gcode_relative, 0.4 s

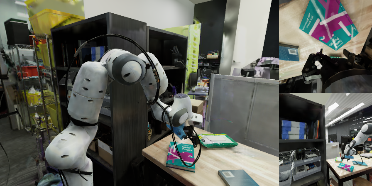R 514 -379 74, 32 -17 -93, 70 71 11, 87. Camera -369 -431 580, 89 40 -23, 41 -91 0

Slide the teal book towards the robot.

G91 G1 X51.8 Y50.8 Z-8.5 A0.3 B7.3 C28.0 S87.7
